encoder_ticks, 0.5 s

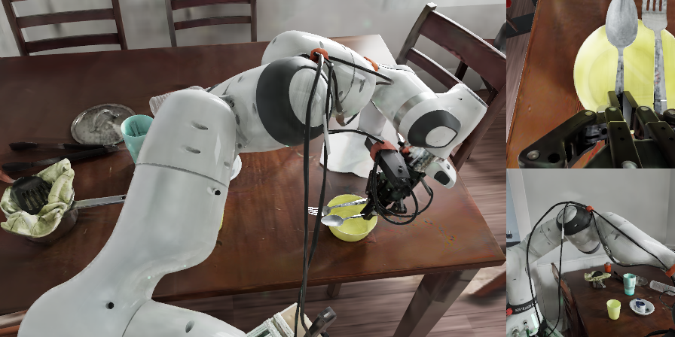R joints -47 61 -43 -81 48 95 5, 165 -571 58, 10 47 -88, 96 -27 -3, 11. Camera -212 -9 876, 57 -37 -73, -54 -84 1
1513,2746,1553,1126,2589,3126,2102,11

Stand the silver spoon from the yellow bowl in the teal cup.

1564,2678,1533,1047,2584,3165,2077,0
